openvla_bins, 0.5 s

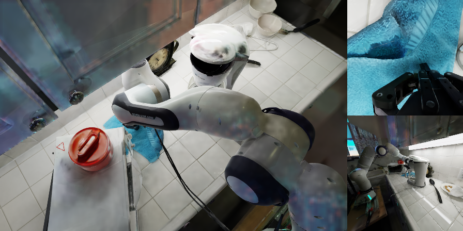R -157 49 975, -12 62 78, -58 59 -56, 3. Camera 907, -1 -46 -89

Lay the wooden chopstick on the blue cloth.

127 128 128 129 126 129 0
